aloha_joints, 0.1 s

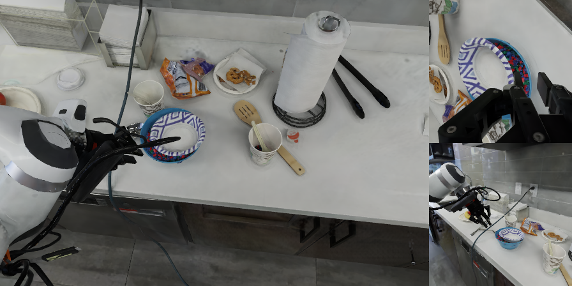R joints -12 -7 23 -142 -46 136 10, 498 -2 155, 24 -51 -82, -49 67 -56, 24. Camera 167 -207 873, 46 2 -89, 2 -100 -1
[-0.202, -0.116, 0.394, -2.477, -0.806, 2.372, 0.173, 0.27]

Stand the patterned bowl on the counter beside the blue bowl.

[-0.215, -0.062, 0.392, -2.429, -0.891, 2.385, 0.146, 0.27]
